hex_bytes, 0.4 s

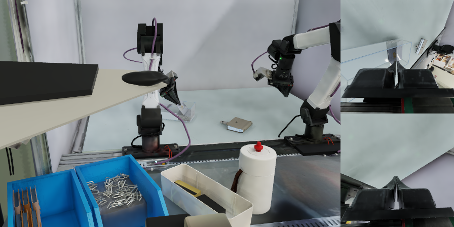R 497 410 1361, -1 92 38, 20 -37 91, 0. L 37 462 1399, 67 74 9, 74 -64 -23, 1. Camera 534, 0 35 94, 100 0 0

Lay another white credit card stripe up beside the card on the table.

8008008008048087FCFFF8077FF807809807816FE8
